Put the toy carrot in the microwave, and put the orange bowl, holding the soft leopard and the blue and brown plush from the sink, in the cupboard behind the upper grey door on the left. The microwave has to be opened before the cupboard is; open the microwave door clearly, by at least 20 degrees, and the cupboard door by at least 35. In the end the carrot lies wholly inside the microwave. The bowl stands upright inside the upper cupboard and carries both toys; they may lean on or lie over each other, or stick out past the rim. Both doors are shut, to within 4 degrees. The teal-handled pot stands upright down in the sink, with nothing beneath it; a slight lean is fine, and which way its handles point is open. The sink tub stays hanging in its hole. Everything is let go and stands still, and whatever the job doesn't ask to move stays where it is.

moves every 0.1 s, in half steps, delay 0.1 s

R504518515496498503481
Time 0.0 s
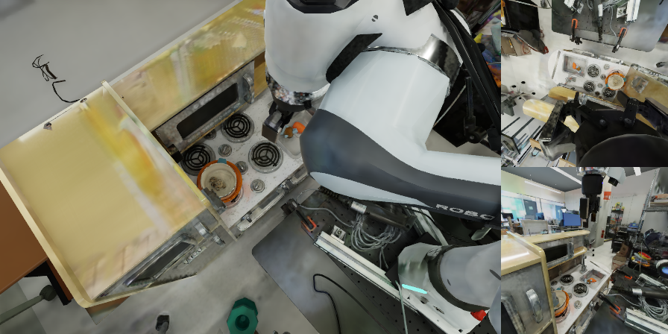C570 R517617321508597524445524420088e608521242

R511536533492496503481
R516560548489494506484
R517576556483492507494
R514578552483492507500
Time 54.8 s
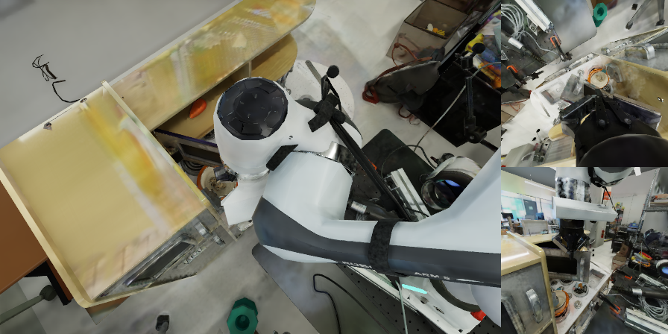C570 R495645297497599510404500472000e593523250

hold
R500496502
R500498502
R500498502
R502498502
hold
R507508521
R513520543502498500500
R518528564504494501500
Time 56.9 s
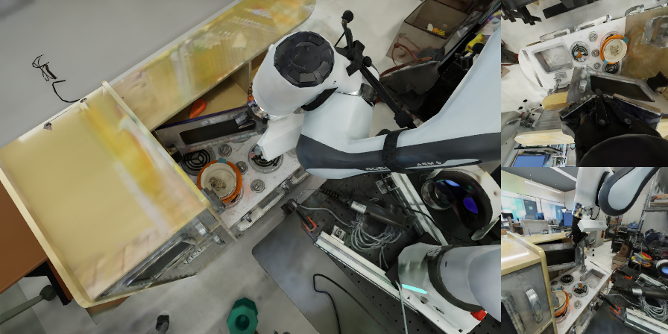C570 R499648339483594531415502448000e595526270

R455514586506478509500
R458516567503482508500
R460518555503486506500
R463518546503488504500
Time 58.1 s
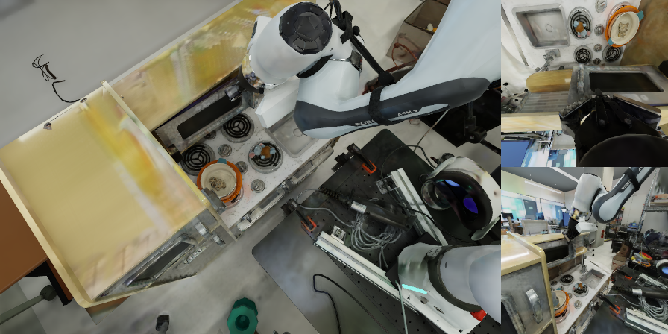C570 R490647356471589534423500436000e594533285

R481516523
R485516519
R488516514
R492516511
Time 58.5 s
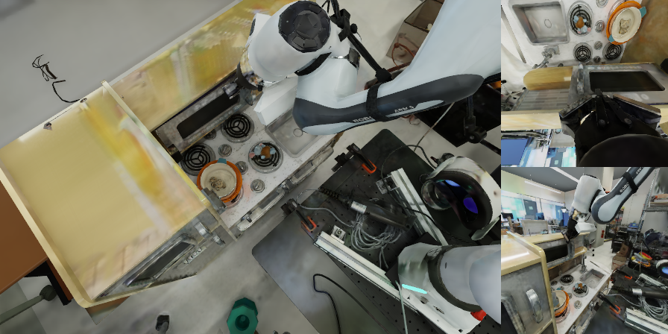C570 R489647357470589535424500435000e593534286

R492516511
R493516509
R495512507
R497506505
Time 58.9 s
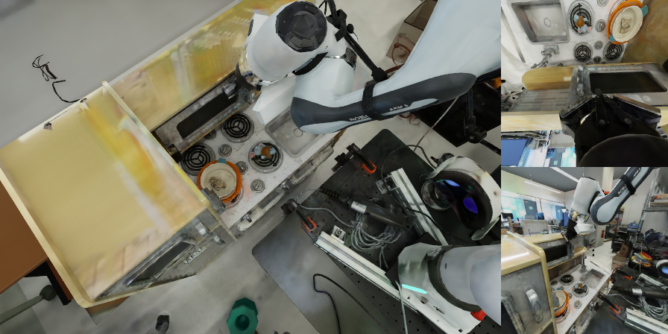C570 R488649358470589534425500434000e592535287

hold
R499496504
R499494504
R499494504
R499494504
R499494504
R499494504
R499494504
R499494504
R516494487
R534494470
R553500449500500498500
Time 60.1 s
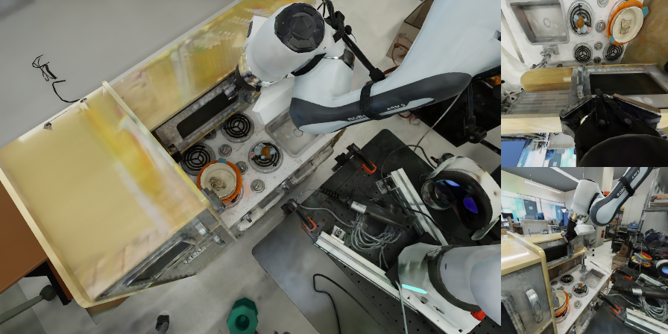C570 R488650358470589534425499434000e592535287

R573510428497502496500
R573540413490508489500
R564566405483512484500
R548576409481514483500
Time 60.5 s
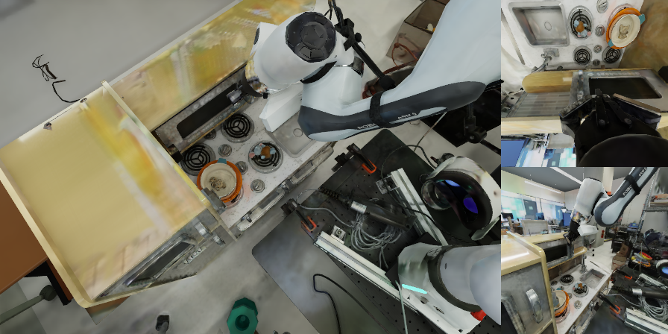C570 R492651353470589533425499433000e593533285

R533586416479516481500
R522594422477518481500
R513600427475518482500
R505606432473516484530
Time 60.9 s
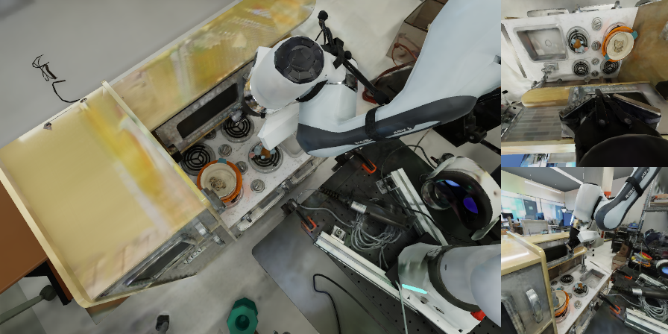C570 R494662343478594526422499437000e590535287

R498606439473516484530
R495604444475516486527
R491606445475516486518
R489606445477516485508
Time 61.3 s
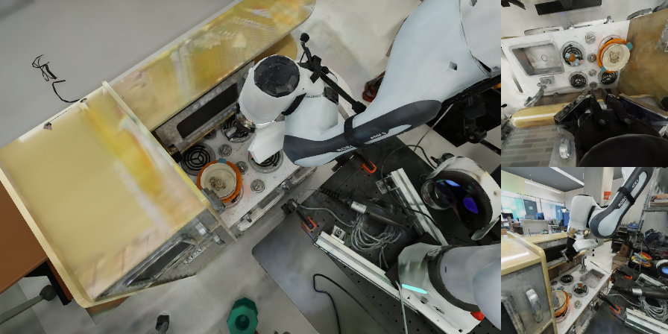C570 R492674337483597519420497441026e586540292

R490604447477516485500
R488604447477518485500
R488604449477518485500
R490602451479518485500
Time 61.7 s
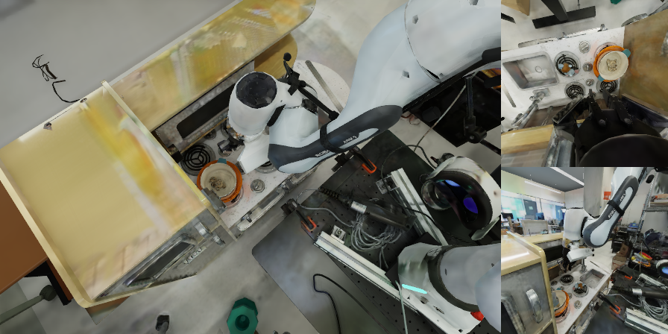C570 R488689332489599510416496446030e579550299

R493594455481516485500
R495582458484516486500
R498570464486514488500
R503556467488512488500
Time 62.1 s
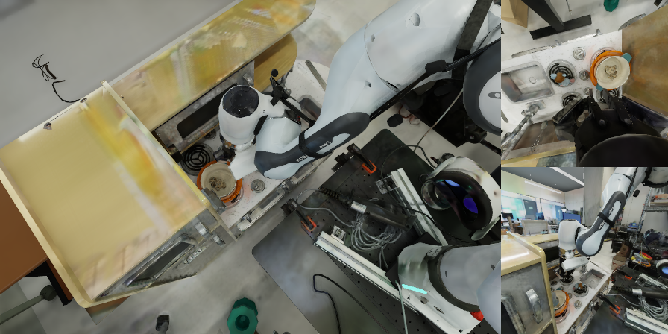C570 R485701328492600504414496450030e573558303

R507546468490512489500
R510534472492510489500
R512528472492510489500
R514524471492510489500
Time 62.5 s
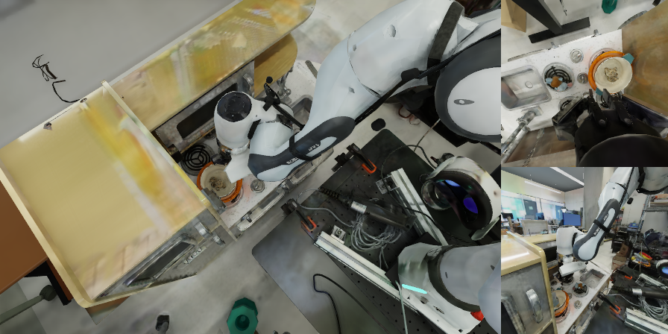C570 R483706327494600502413496451030e570563304

R514524471492510491500
R513526470492510491500
R515528469492510491500
R515522469492508491500
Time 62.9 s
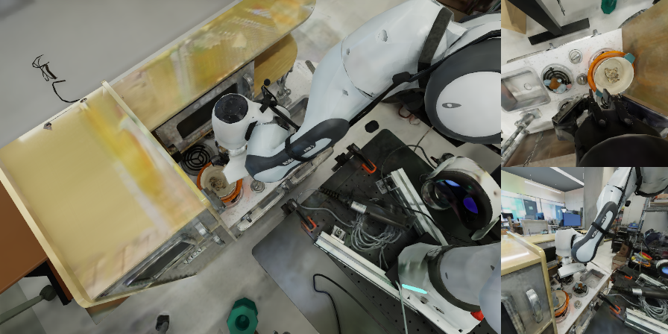C570 R483709327495600501412496453030e569565305

R516516471492508491500
R518510473492508491500
R518508475494508491500
R518506473494506491500
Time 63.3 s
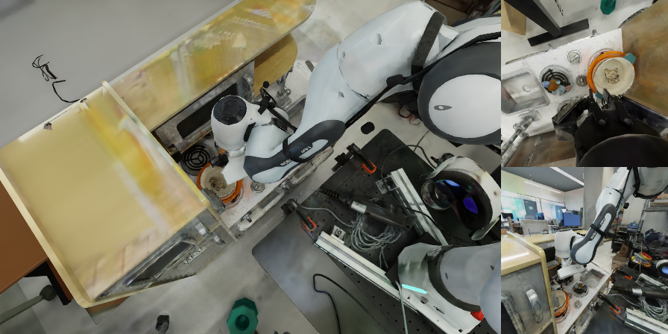C570 R482710327495600501412496453030e568566305

R520506473494506491500
R516504475495506495500
R513502482495504497500
R512500488
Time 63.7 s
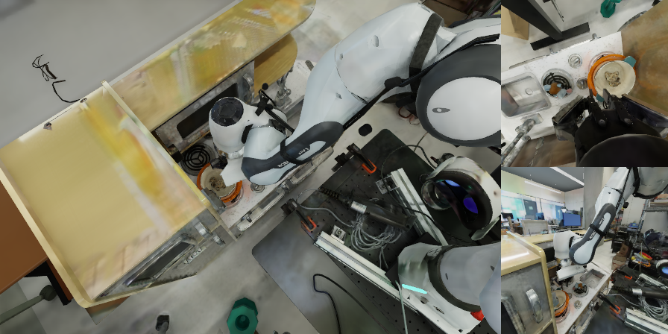C570 R483711324498600499410498456030e567567305

R509498492
R505496495
R504496497
R504494499
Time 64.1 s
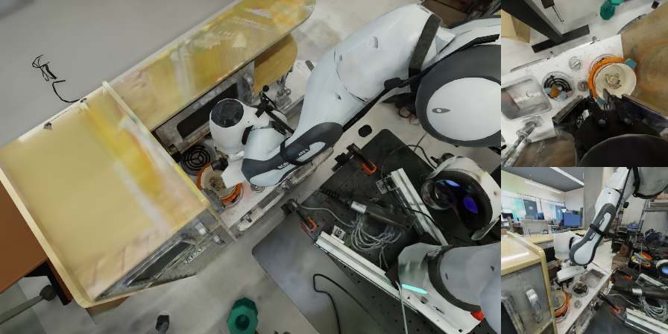C570 R484711323499600498410499456030e567567305

R502494500
R502494500
R500494500
R500494500
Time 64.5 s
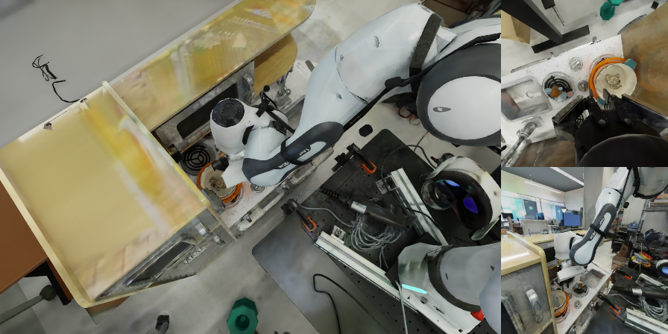C570 R485711323499600498410498456030e568566305

R500496500
hold
hold
hold
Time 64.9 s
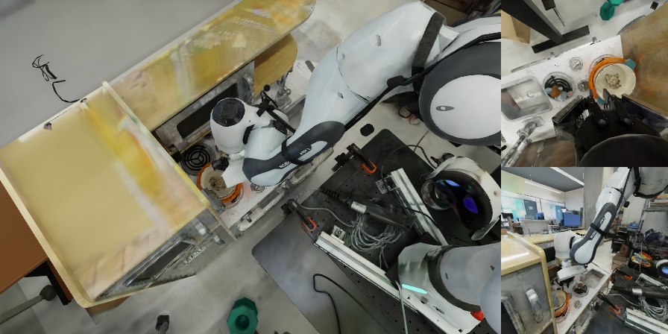C570 R485711323499600498410498456030e568566305

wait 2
R496520501502498502500
R494540499
R492562499505498503500
R490582502505498503500
R486582504505498503500
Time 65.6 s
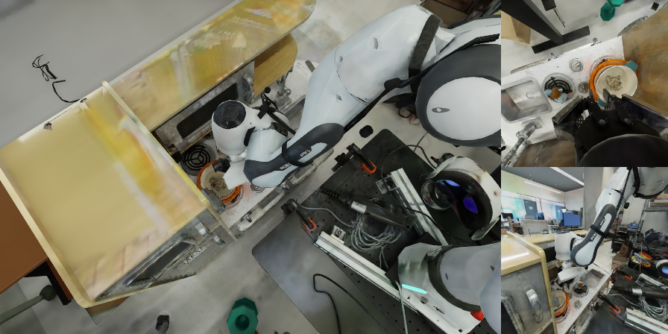C570 R486714322499600498410498456030e567568305

R483576507
R478564514505500503500
R476556516507500503500
R476542516507500503500
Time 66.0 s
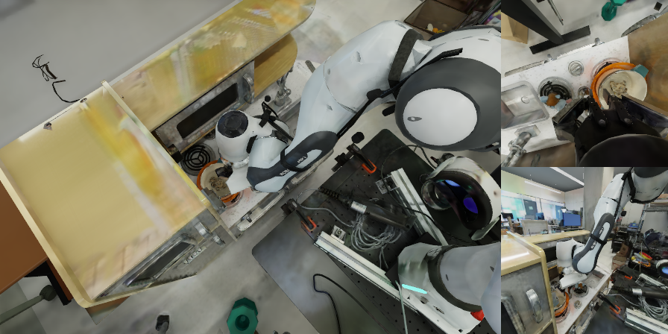C570 R487721321499600497411498455030e565572306

R478534514507500503500
R480526513505500503500
R482524513505500503500
R484524515505498503500
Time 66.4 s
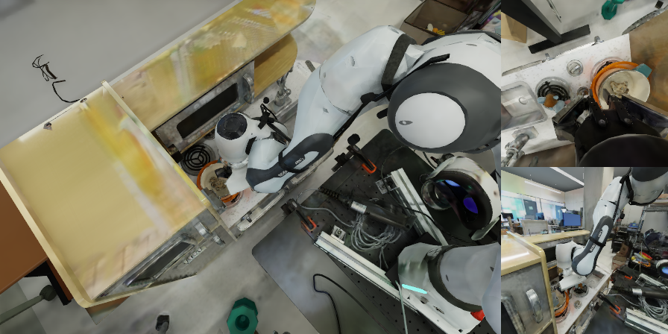C570 R486723321499600497410498456030e563574306

R484524513505498503500
R485522510505500503470
R489518506504500501470
R492510503502500500473
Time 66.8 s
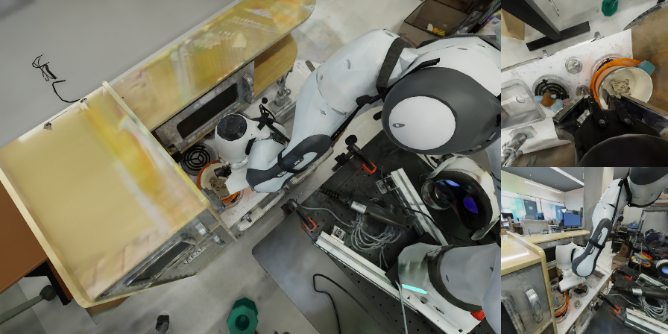C570 R484726323498600499411498455017e562576306

R496502503502500500483
R500496502500500500493
R504494501500500500495
R504496499500500500495
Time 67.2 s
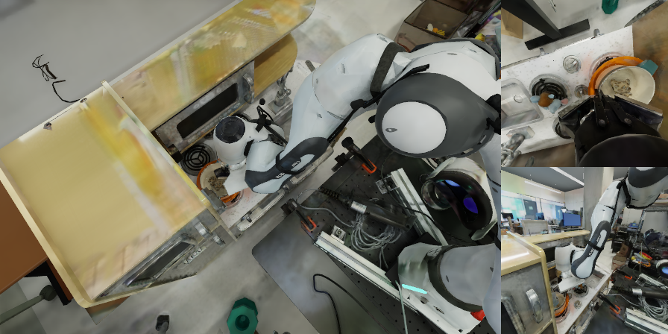C570 R483726323498600500411498455005e562576305

R504496499500500500495
R504496499
R504496499
R504496499
R504496499
R504470499
R504442499
R506412499
R511388494
R516392487
R524406484495500495495
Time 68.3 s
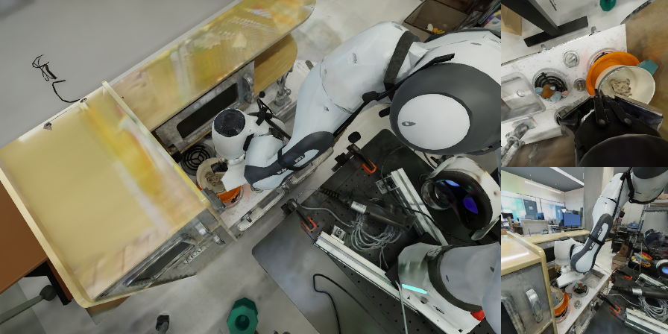C570 R481717325495600502411496455005e564571305

R525438480495498493495
R525464478493498493495
R521482478493498493495
R517490481493498493495
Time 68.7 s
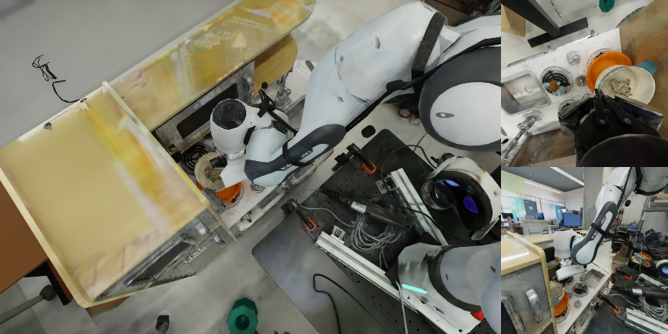C570 R482708325495600503410497456005e567564303

R516490483493498495495
R514490486493498495495
R510488488495498497495
R507490493
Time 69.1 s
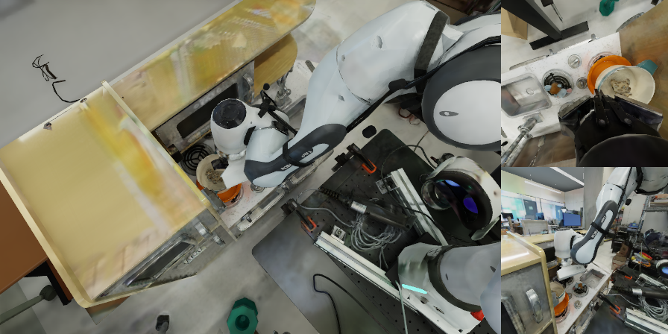C570 R484708323497600500410498456005e567564303

R503494495
hold
hold
hold
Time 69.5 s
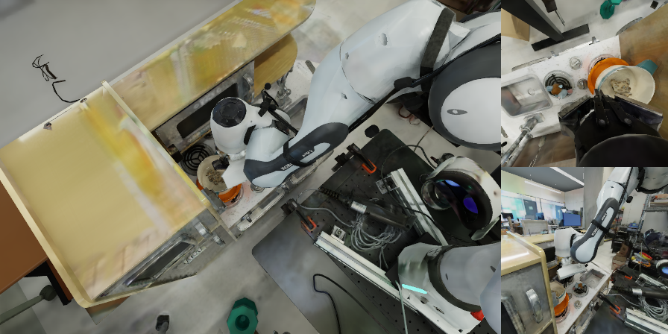C570 R484707323498600500411498455005e569562303

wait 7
R517492518502500498495
R538484532
R560480549501500496495
R576478559
R582480558
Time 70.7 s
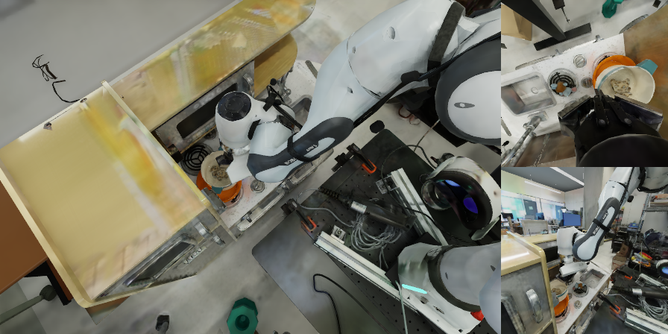C570 R490706329499600500410499456005e572561304

R583486554501498496495
R581490552
R579494550
R577498552
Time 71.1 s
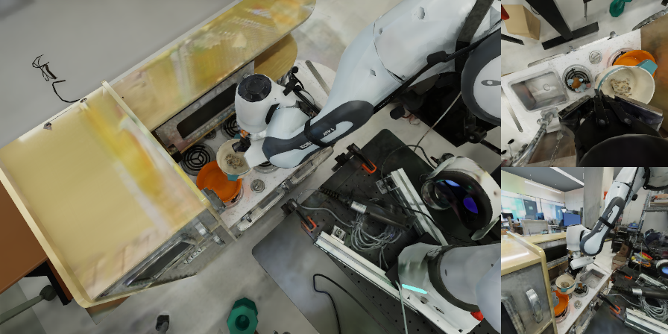C570 R502705338501600500410501456005e578558306

R577500552
R573500553
R571502553
R572502555
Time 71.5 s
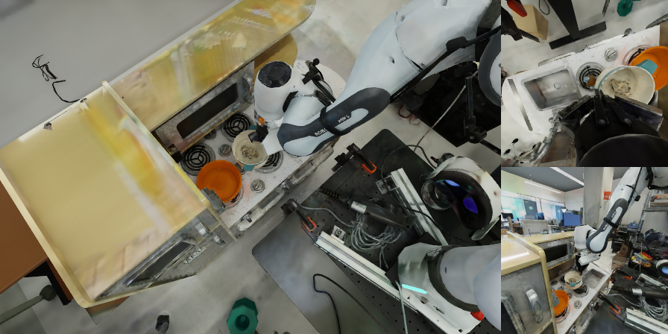C570 R515706347502600500410502456005e584557308

R569502554
R570504556
R568504556501500506495
R567506554
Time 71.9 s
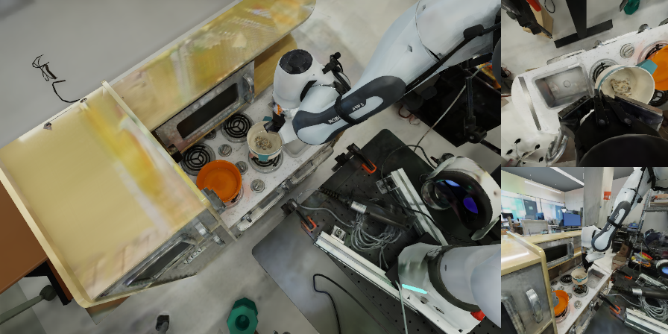C570 R525706355502600500410502456005e589557310

R565510554503502506495
R566516556
R563520555503502504495
R559526555501504504495
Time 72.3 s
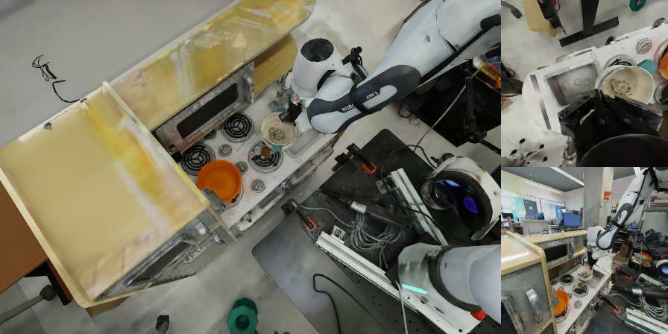C570 R537707364502600500410502457005e595558312

R556534560501504506495
R553540563501504506495
R549550567503504506495
R548556569503504506495
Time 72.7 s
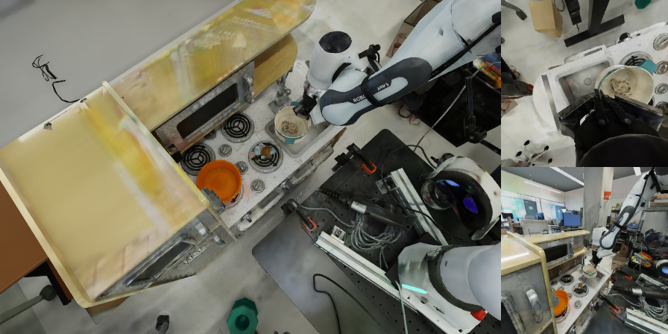C570 R550710372503600500408502460005e600560315

R545560568503504506495
R541570566503502506495
R539578565503502506495
R532582562503502506495
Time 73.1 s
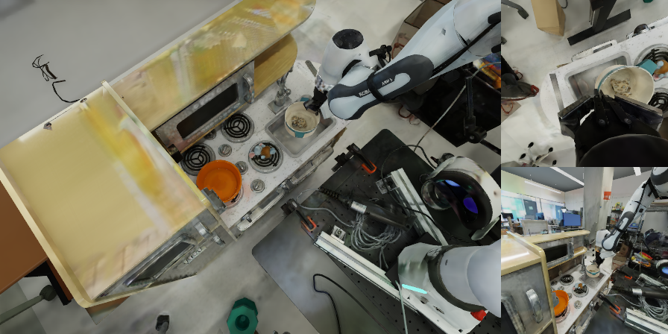C570 R559717379503600500408502462005e604566319

R518594550503502506495
R506604540503500506495
R497608529
R489604522
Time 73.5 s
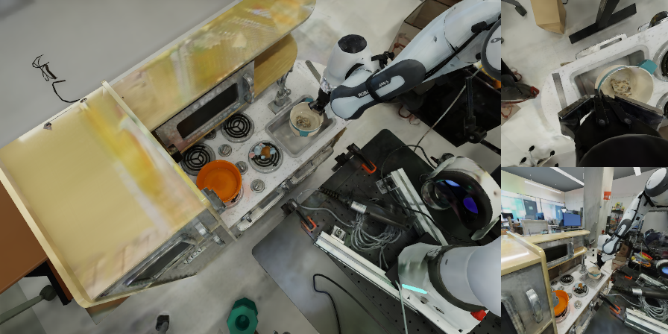C570 R564728383502600499407501463005e605575323

R487590520
R485576521
R487562520506498501495
R489554520506498501495
